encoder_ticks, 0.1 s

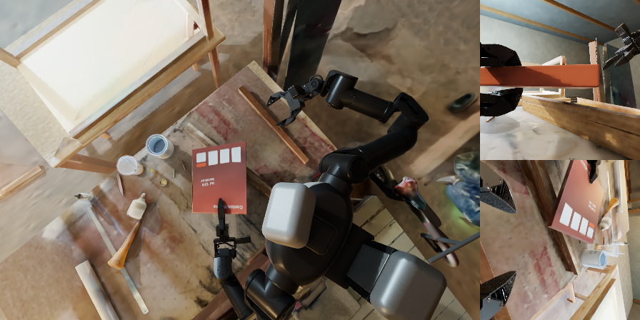R joints 63 -54 -51 -124 -37 16 54, 310 -357 218, 44 63 -64, 82 -57 0, 92. L joints 27 39 -11 -102 -78 -30 34, 302 94 136, 59 -81 5, 2 -4 -100, 24. Camera 241 13 1335, 7 -11 -99, -85 -53 0
2767,1436,1463,635,1623,2226,2659,92,2360,2487,1922,883,1158,1704,2436,24

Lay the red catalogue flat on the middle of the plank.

2767,1436,1463,635,1623,2226,2659,92,2261,2419,1844,918,1115,1693,2394,0
